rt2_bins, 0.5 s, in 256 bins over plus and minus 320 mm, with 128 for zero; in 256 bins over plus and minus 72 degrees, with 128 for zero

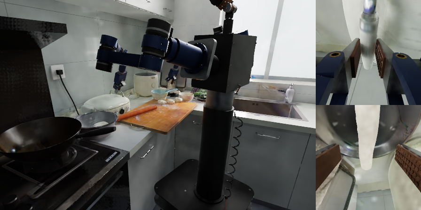R 714 -465 109, 44 -4 -90, 10 100 0, 69. L 709 151 153, 51 -8 -86, -19 96 -20, 20. Camera -453 883 490, 66 -68 -32, -71 -70 0

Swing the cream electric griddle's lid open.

0 128 128 128 128 128 128 19 126 135 146 115 125 128 255
